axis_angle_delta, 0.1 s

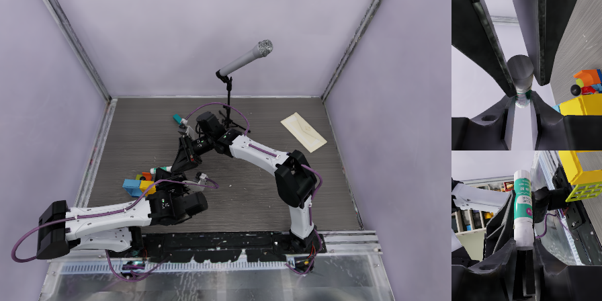R 218 146 220, -31 90 -30, 17 -26 -95, 19. L 209 194 210, 95 21 -21, -17 -22 -96, 18. Camera -145 -3 951, 51 -3 -86, -2 -100 2

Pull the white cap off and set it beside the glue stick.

right position: 0.6 -2.4 2.1; rotation: 0.52 0.73 0.44 3.8; gripper: 0.0
left position: -0.4 3.0 0.3; rotation: 0.97 0.09 0.22 7.7; gripper: 0.0
